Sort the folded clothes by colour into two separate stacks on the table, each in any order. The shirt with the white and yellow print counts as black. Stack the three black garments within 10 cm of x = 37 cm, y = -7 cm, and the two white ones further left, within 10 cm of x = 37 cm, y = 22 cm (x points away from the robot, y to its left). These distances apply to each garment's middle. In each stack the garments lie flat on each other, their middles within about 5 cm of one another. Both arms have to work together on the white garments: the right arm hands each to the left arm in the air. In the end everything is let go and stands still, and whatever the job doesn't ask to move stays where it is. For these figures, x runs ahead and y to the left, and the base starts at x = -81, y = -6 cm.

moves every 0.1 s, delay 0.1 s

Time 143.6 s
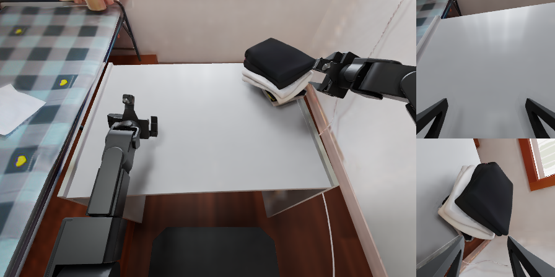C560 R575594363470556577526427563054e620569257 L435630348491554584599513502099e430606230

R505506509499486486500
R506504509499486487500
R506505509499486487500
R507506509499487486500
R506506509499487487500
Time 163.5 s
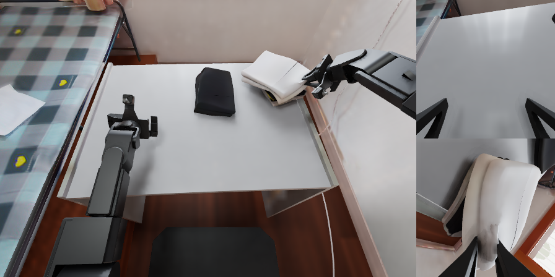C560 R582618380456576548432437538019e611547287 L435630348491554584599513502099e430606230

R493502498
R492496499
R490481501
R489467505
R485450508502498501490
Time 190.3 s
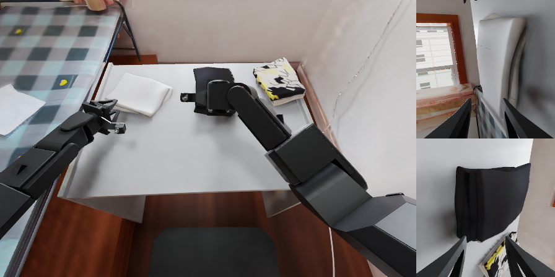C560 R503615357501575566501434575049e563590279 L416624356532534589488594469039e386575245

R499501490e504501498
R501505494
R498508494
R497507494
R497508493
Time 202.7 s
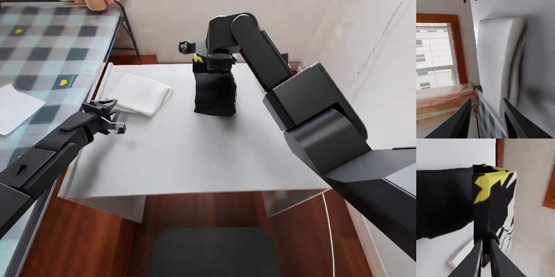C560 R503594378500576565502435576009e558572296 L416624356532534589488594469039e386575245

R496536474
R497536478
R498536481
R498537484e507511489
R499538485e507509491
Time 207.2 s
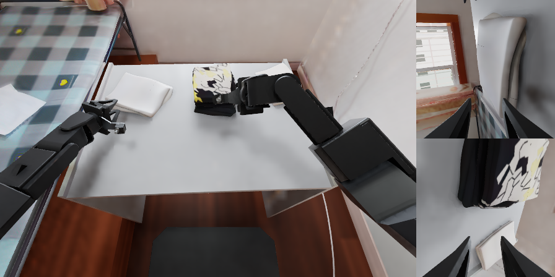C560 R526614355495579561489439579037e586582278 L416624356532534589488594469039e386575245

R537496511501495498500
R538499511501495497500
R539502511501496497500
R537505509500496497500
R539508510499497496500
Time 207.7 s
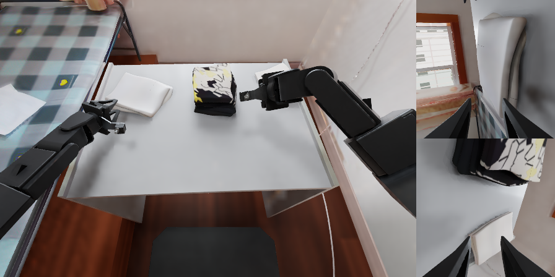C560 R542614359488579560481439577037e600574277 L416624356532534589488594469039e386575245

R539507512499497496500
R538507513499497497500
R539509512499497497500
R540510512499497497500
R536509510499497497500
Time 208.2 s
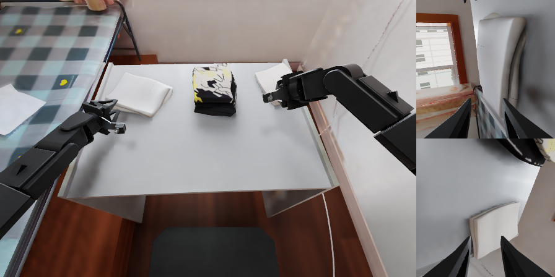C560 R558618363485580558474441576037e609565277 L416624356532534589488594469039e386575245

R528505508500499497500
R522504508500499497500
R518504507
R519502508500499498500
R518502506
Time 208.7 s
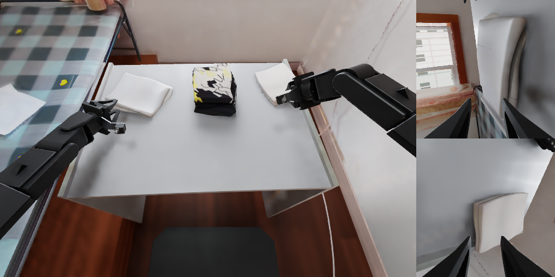C560 R567621365484581556469442575037e613560278 L416624356532534589488594469039e386575245

R516501506500499498500
R511500505
R512499505
R512499505
R513500505500500498500
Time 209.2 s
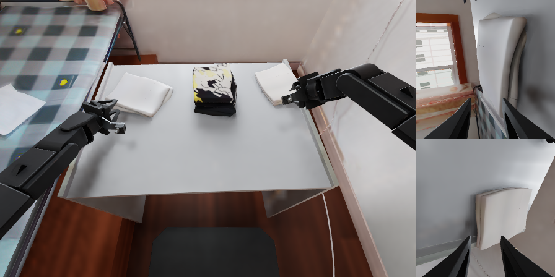C560 R572623366483582555468442575037e614558278 L416624356532534589488594469039e386575245

R512500506
R509498505
R507498504
R505498503
R505498503
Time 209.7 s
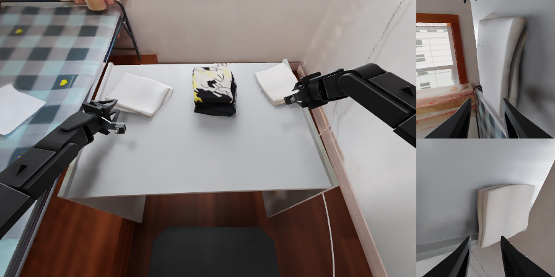C560 R574623367484582555467443575037e614557278 L416624356532534589488594469039e386575245

R504497503
R504497503
R504497503
R503499502
hold
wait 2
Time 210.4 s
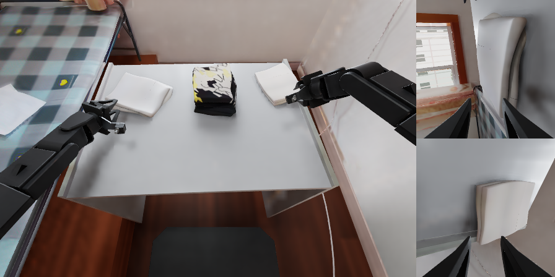C560 R575623368485582555467443575037e614557279 L416624356532534589488594469039e386575245

hold
R500504503
R500509506500499500500
R498519512
R494527518499498500500
R488530518
R490529516
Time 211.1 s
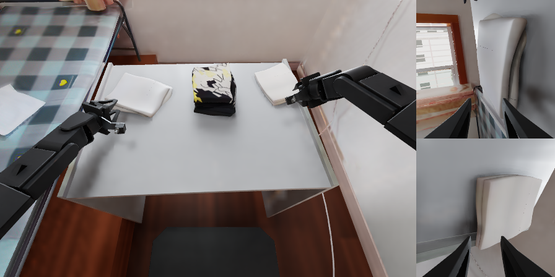C560 R576631374484582556464443574037e609558283 L416624357532534589488594469039e386575245

R494522512
R494518508
R493509505500500500462
R492504503500500500462
R493504499499499500477
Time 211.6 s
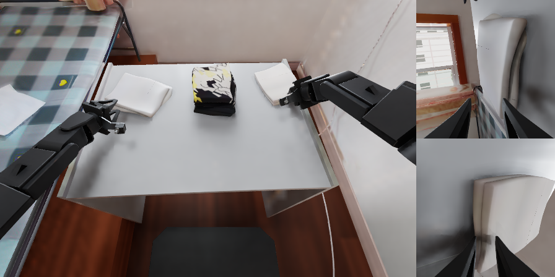C560 R576636379485581556465442574021e602559288 L416624356532534589488594469039e386575245

R492507498499499500483
R492507498499500500483
R492507498498500500483
R492507497
R493508497
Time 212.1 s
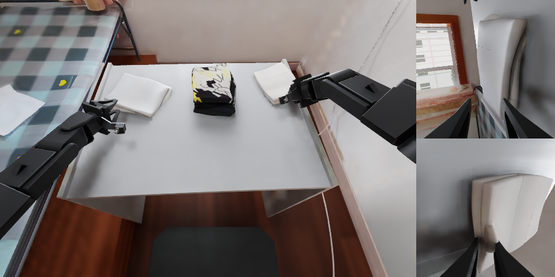C560 R576635379485581556465442574018e602559289 L416624356532534589488594469039e386575245

R492503498
R492498499
R492483502
R491469505
R490453509502498502490
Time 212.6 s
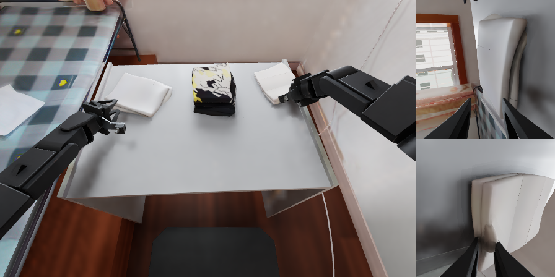C560 R576634378487584553465446576018e602557289 L416624356532534589488594469039e386575245

R492440514504498502490
R492432517504499502490
R491433517504499502490
R490434516504498502490
R492436514503499502490
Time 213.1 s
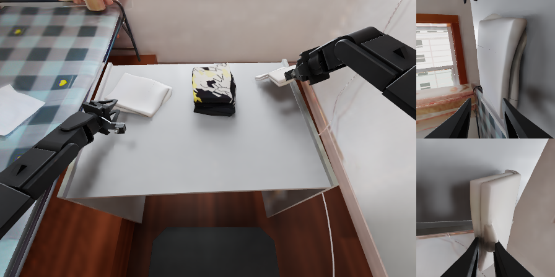C560 R573608383486584552464447577017e606546292 L416624356532534589488594469039e386575245

R494441513504499502490
R494447512504499502490
R495463507503499502490
R495473506503499502490
R496485503
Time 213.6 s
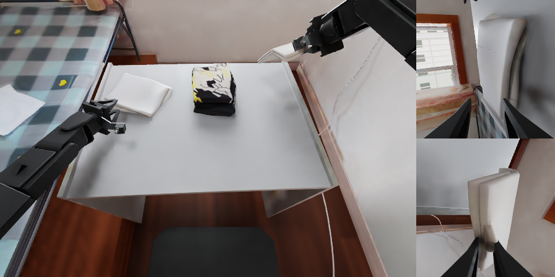C560 R572591387486583554464445575016e607538294 L416624356532534589488594469039e386575245

R496489502
R497491502
R497491502
R497491502
R497491502
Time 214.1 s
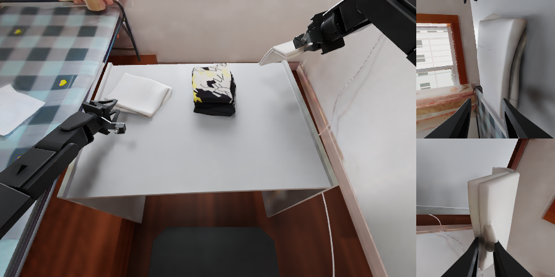C560 R572590387486583554464445575016e607537294 L416624356532534589488594469039e386575245

R497492501
R498495501
hold
hold
hold
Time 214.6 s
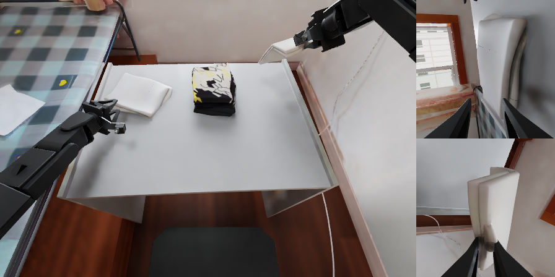C560 R571588387484582555464444574016e607537294 L416624356532534589488594469039e386575245

R496499498 L505497499500500497516
R491499496500498501490 L511494499499500494516
R479499491500495501490 L522487497499501490509
R472500487500493501490 L531482496499501486500
R465500485500492502490 L537480495498502484500
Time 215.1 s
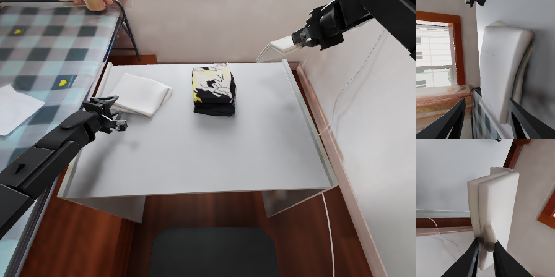C560 R567585386482581555462442573016e607537294 L420621356534533588497594466054e386576245

R464503483500492502490 L540480496498502483500
R463505483500492502490 L541478496499502484500
R462504483500491503490 L540479496499502484500
R460503484500491503490 L540479495499502483500
R457503484500491503490 L539480495498501483500
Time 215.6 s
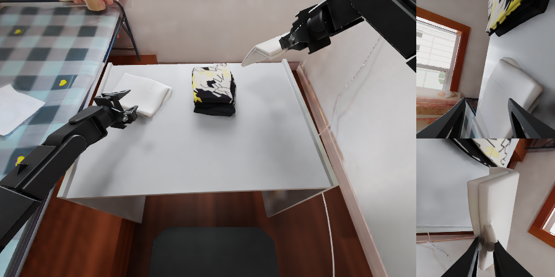C560 R554583380473580554456440567016e607540293 L436612355544526586522590461054e389579243

R455503483500491502490 L539480495498501484500
R455504482500491502490 L539479495499502484500
R456504482500491503490 L538478495499502483500
R458505482499491503490 L537480495498501483500
R458505482499491503490 L537480494498501483500
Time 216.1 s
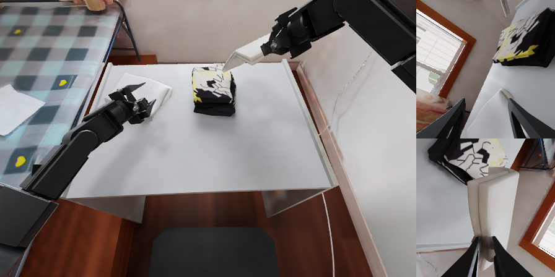C560 R538582373464578551451437561016e604543295 L452603353551517584545578457054e395585243

R458504483500491502490 L537480494498502483500
R458506482500491502490 L536480494498502484500
R461506482500491502490 L532481496498501486500
R470507485499493502490 L524485496499500490500
R475508487499494501490 L519488496500500491500
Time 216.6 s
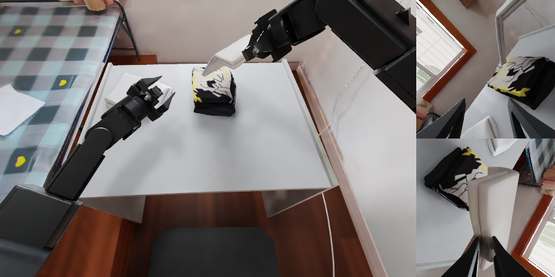C560 R523580368456575549447434553016e600545297 L468595352555508583562563453054e403591244

R477509488498495501490 L516490496499501491500
R476509487498495501490 L517491497499501492500
R477509488498495501490 L514491498500500493500
R481509489499496500490 L512491498500500494500
R485509491499497500490 L509494498500500495500
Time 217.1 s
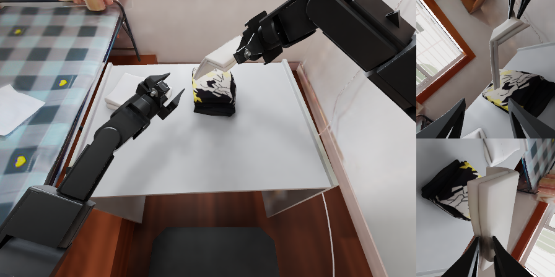C560 R517580366452574547446433551016e597546298 L474592351557503582568555451054e408594244

R485508491499496500490 L508494497500500496500
R484508491498496500490 L508495498499500495500
R484508490498497500490 L509494497499500495500
R484507491499497500490 L510494497500500495500
R486507492499497500490 L508495497500500496500
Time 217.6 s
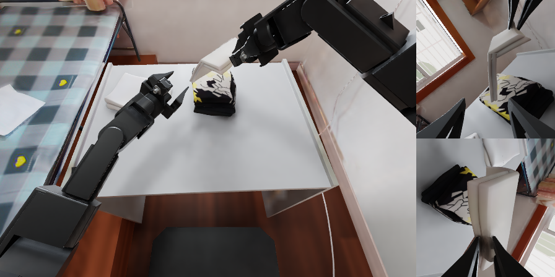C560 R514581364451574545445433550016e596547298 L477590351557501582570551451054e410595245

R489508493 L505497498
R490508494 L502498498
R490508494 L502498498
R490508494 L502498498
R493507495 L502498498
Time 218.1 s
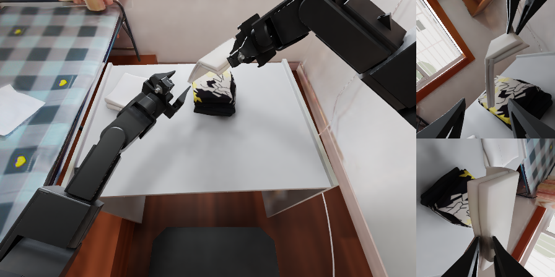C560 R512581363450574544444433549016e595547299 L478589350557500582571550451054e411596245

R497504498 L502499499
hold
hold
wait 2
L503501503501503498500
L506503507503504497500
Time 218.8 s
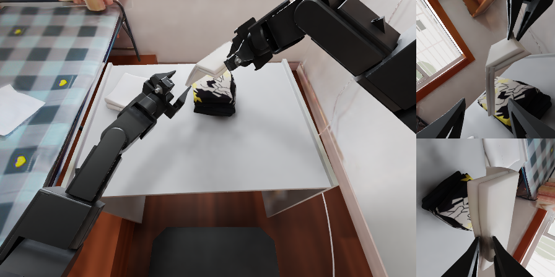C560 R511582362450575543443434549016e594548299 L479588350557498582572549450054e412596245

L511509518503506497500
L515511524503507497500
L512506522503505499500
L511506518
L511507515500502501500
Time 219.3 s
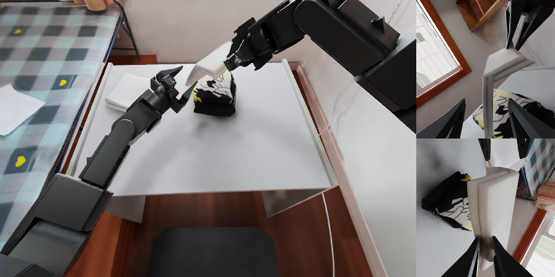C560 R511582362450575543443434549016e594548299 L483589355564489576571546447054e415596251

L513503515
L510501514
L508501512
L506502508
L506501508
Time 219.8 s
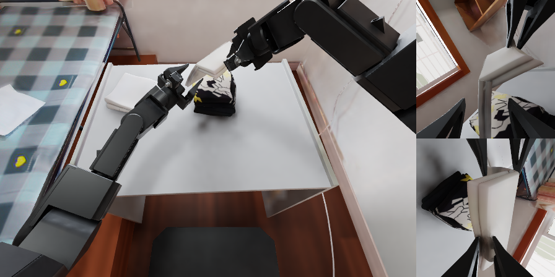C560 R511582362450575543443434549016e594548299 L487590360565488575571545446054e418596256

L507500509
L508500510
L507499509
L505501507501501502460
L503501505501501502460
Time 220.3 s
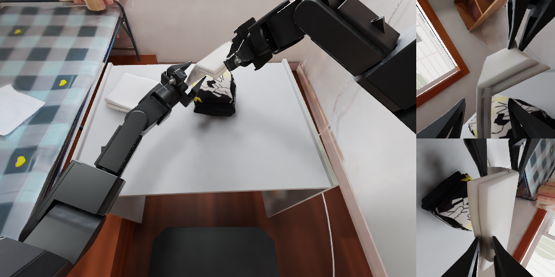C560 R511582362450575543443434549016e594548299 L489590362565488575571545446047e420596258

L503501505500501502460
L504500505500501501479
L503499505500501501482
L503500505500501502482
L503500505501501502482
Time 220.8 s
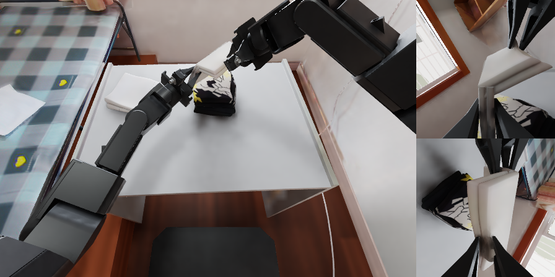C560 R511582362450575544443434549016e594548299 L489590362565488575571546446018e420595258

L503499504
L503499503
L502499502
R499499498 L502498501
R499499498 L502498501
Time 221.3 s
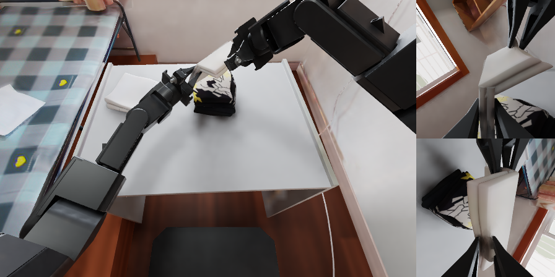C560 R511583363451575544443434549016e594548299 L489591363566489575570546446018e420595259

R499499498 L502498500
R498499498 L501498500
R498499498
R498499498
R498499498
R498499498500499501540
R498499498500499501540
R499500499500500500540
R505503505500502499522 L498501500
R506504505500502499509 L498502499
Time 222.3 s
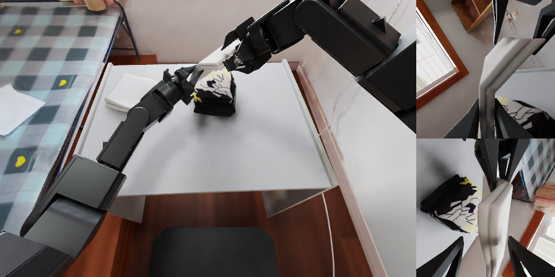C560 R509581361448574543443433548061e594548299 L490590363566489574569547445018e420594260

R505503504 L498502499
R504503503 L498502499
R504503503 L499502499
R503502502 L499502499
R505498499 L499502499
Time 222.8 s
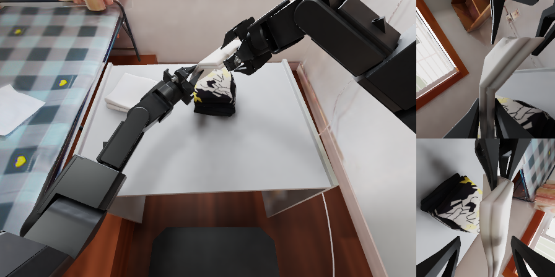C560 R510582362448574543443433548064e595548299 L490590363566489574569547445018e420594260

R507494497
R511485491 L494501501500499503490
R517476488 L488502502501498506490
R520469487 L476503503503497511490
R519469487 L465506505505496517490
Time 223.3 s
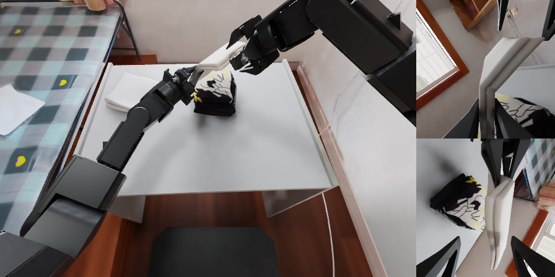C560 R514579358450576541443435550064e597547297 L490591363566492575567551446018e419594260

R513474490 L457508506505495520490
R509478494503500501500 L459508505504495520490
R504486496e510485499 L464504504505496519490
R504491499e510483500 L465502505506497519490
R508496501502500497500 L463502507506497520490
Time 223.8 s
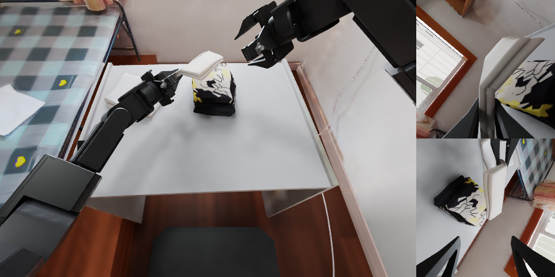C560 R518570354448574542445433550064e602545295 L472596365559506580552573456018e408589258

R504499500 L461501508506496520490
R501499499 L461501508505496519490
R501498499 L462503507505496519490
R502497499e504490500 L462503507505496520490
R501498499e505489500 L460504507505495520490
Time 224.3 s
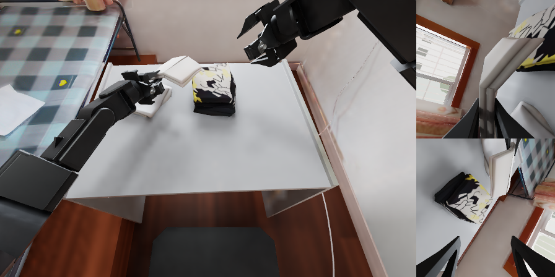C560 R518570354448574543444433549064e604542295 L455600368549518585524591466018e398582258

R503499500 L458505508505495520490
L458507508504495519490
L457512508503495517490
L456515507502496515490
L457521507501496512490
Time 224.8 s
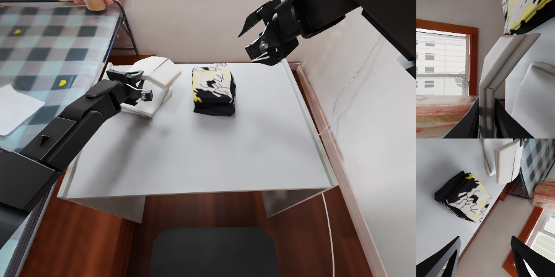C560 R519569355449574544444433549064e605540295 L440603370537523590499597475018e393577257

L458523507500496509490
L461527507499497506490
Re503493500 L463529506499498504490
Re503492500 L466530506499497503490
R503499502 L471531505498497502490
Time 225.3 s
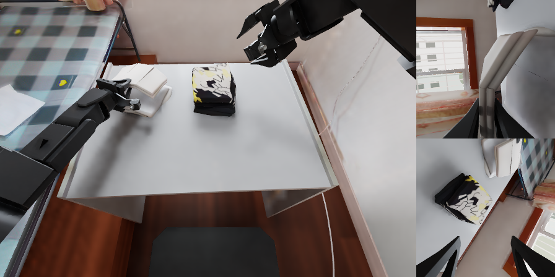C560 R519570354449575543443434549064e605539295 L425614372533524591492597478018e393577258

R501499502 L484529504
L491526504
L494521504
L495518503
L495512502499499501523
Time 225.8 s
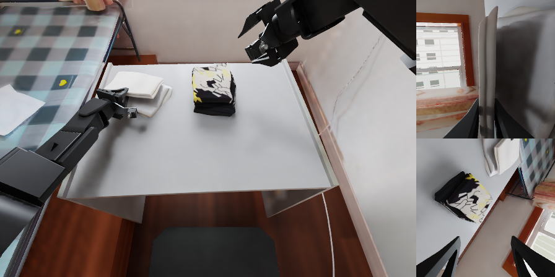C560 R519569354449574543444433549064e605538295 L422623373533524591493597478018e396579260

L496510501498499501523
L496508500498500501520
L497503501
L496503501
L497502502
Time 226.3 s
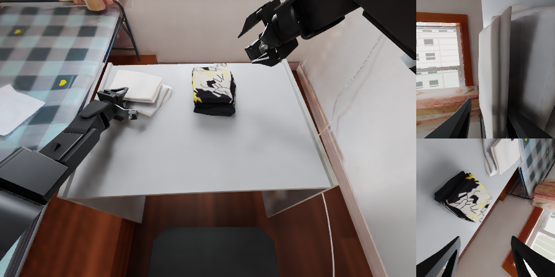C560 R519569354449574543443433548064e605538295 L422626373533525591493597477039e397579261

L497501501
L497500496
L495500490
L491499479
L488498471
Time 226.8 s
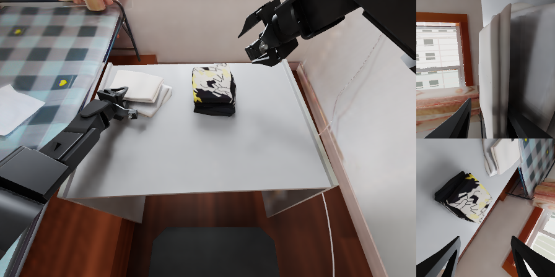C560 R519569354449574543443433548064e605538295 L422625373533524591492597477039e396579260

L485501472
L486495479
L490488485
L490488485
L489493485
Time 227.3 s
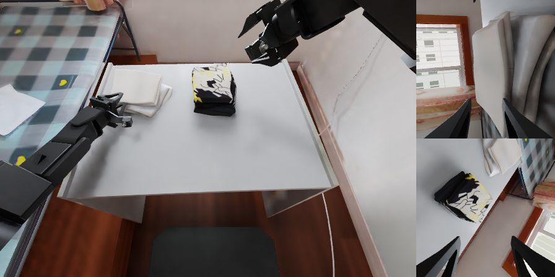C560 R519569354449574543444433548064e605538295 L419624364534525591491597477039e391578253

L490495486
L491496489
L491495491
L491494491
L491493490
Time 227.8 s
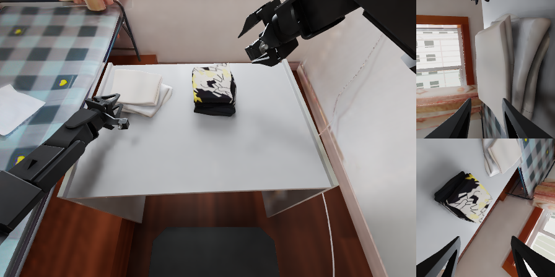C560 R519569354449574543444433548064e605538295 L418621361534525591492597477039e388576249

L491495490
L492497492
L493498494
L492499495
L492499495
